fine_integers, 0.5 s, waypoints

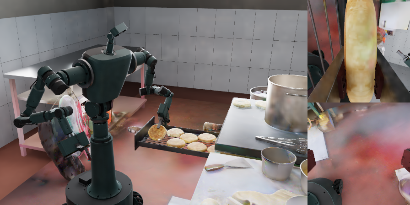R 355 -421 122, 55 0 -84, -3 -100 -1, 86. L 406 181 103, 22 -82 -53, 15 -51 85, 16. Base. Head 20 54. Camera 1457 -1322 950, -55 76 -34, 81 59 0
35532,-42075,12247,-30034,442,-8992,8596,40631,18072,10320,21119,2970,1512,1601,0,0,0,3492,9489

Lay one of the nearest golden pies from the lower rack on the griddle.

35518,-42083,12248,-30035,439,-9018,8596,41209,18311,10595,21011,3052,1635,996,-8,4,0,3475,9487
